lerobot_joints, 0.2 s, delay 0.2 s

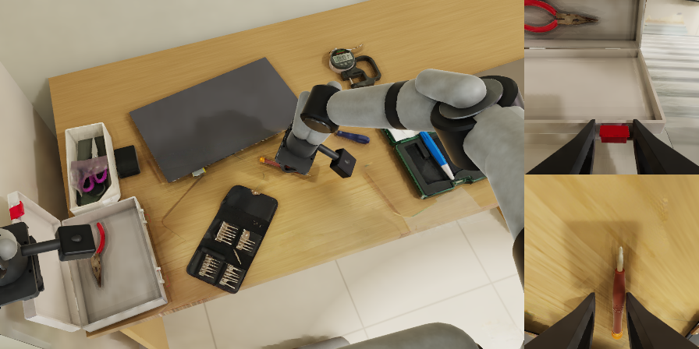R joints -67 13 -101 -54 -109 -31 16, 465 -95 15, 13 18 -97, -81 58 0, 25. L joints -99 84 -112 -117 6 28 -56, 274 353 194, -1 11 -99, -99 -12 -1, 30. Camera 27 74 851, 45 -12 -88, -25 -97 0
{"right_j1.pos": -66.7, "right_j2.pos": 12.7, "right_j3.pos": -101.4, "right_j4.pos": -54.2, "right_j5.pos": -109.1, "right_j6.pos": -30.7, "right_j7.pos": 15.6, "right_grip.pos": 28, "left_j1.pos": -99.5, "left_j2.pos": 83.6, "left_j3.pos": -111.7, "left_j4.pos": -116.7, "left_j5.pos": 6.4, "left_j6.pos": 28.2, "left_j7.pos": -55.8, "left_grip.pos": 33}

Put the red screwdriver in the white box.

{"right_j1.pos": -67.1, "right_j2.pos": 12.7, "right_j3.pos": -101.2, "right_j4.pos": -54.7, "right_j5.pos": -108.6, "right_j6.pos": -31.4, "right_j7.pos": 15.3, "right_grip.pos": 27, "left_j1.pos": -99.5, "left_j2.pos": 83.6, "left_j3.pos": -111.7, "left_j4.pos": -116.7, "left_j5.pos": 6.4, "left_j6.pos": 28.2, "left_j7.pos": -55.8, "left_grip.pos": 27}
